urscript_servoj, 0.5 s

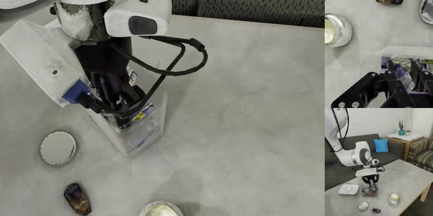R joints 8 71 -3 -86 -27 155 -7, 617 27 114, 0 -25 -97, -60 77 -20, 30. Camera 681 -205 579, 2 45 -89, 100 -5 -1
servoj([0.1360, 1.2458, -0.0604, -1.5084, -0.4710, 2.7121, -0.1210])
rq_move(169)

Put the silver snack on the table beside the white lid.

servoj([-0.1046, 0.8903, 0.1792, -1.9115, -0.4121, 2.8007, -0.2807])
rq_move(254)
